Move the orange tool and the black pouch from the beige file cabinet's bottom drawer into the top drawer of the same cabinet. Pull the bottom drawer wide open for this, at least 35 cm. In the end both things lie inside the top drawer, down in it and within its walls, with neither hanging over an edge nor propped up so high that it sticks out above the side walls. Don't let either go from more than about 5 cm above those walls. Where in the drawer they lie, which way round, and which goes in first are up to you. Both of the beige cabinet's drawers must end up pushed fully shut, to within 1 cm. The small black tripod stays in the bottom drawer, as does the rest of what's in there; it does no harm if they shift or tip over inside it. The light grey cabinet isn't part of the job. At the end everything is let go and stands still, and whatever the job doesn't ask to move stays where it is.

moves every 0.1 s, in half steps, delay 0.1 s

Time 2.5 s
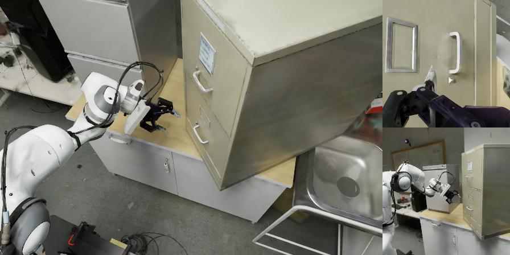C556 R487705388578563495439574472091e397633282

hold
hold
hold
hold
hold
R518516497501500498460
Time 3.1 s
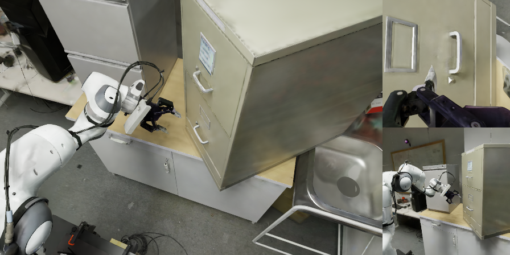C556 R487705388578563494438573472091e398634282

R538536496501500498460
R555554494502500501460
R565568494503500502460
R567570499506500501463
R559562504507500500473
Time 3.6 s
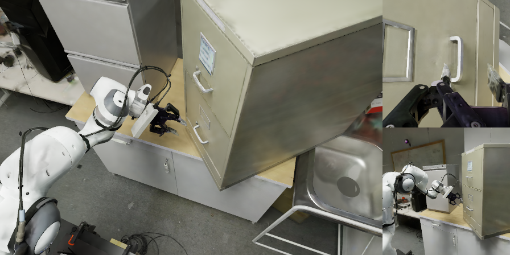C556 R496712386578562493439573469047e402635284

R548550506509500501484
R531532510509500501494
R524524510509500501500
R522520509509500501500
R521520508507500500500
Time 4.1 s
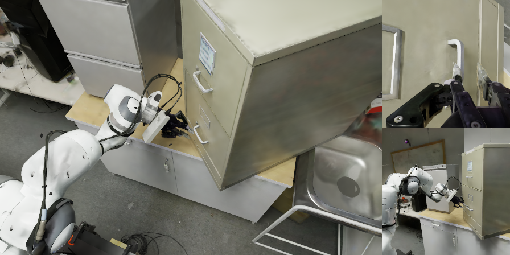C556 R502718386578562493439573469030e408638285

R521520508507500500500
R521520508509500501500
R521520508509500501500
R519520507509500501500
R516518508507500500500
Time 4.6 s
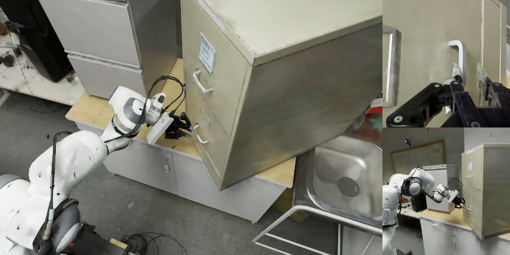C556 R506721385578562492439573469030e410639286

R512516507507500500500
R508512510509500501500
R505508508509500501500
R504506509509500501500
R503506507507500500500
